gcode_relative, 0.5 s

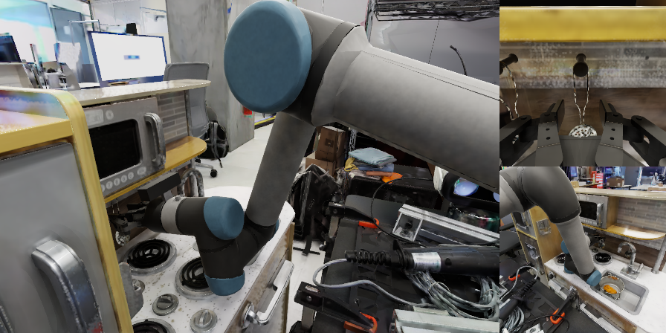R 797 74 149, 97 1 -23, 1 -100 0, 42. Camera 291 439 482, 42 -83 -37, -89 -45 0

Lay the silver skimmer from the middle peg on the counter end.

G91 G1 X6.2 Y0.2 Z0.4 A0.1 B-0.1 C-0.1 S42.3
